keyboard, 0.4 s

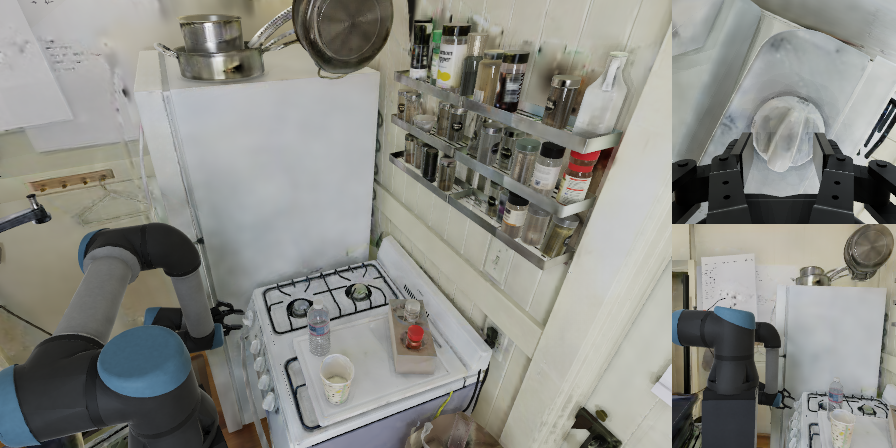R -349 1022 947, 88 36 32, 16 -84 51, 41. Camera 999, 0 54 84, 100 0 0

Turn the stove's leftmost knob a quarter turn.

> a38 r15 s14 z44
